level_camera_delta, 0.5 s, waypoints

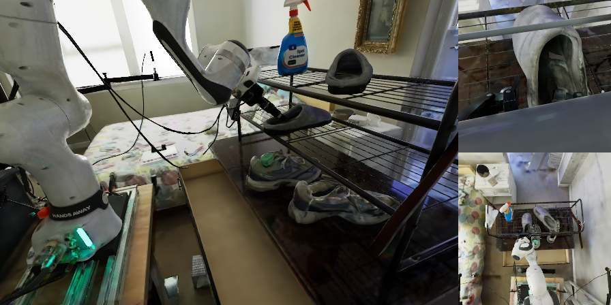R 164 251 784, 73 67 10, 14 0 -99, 46. Camera 444, -4 44 90, 100 9 0

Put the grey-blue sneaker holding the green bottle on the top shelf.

R435478477499502504540
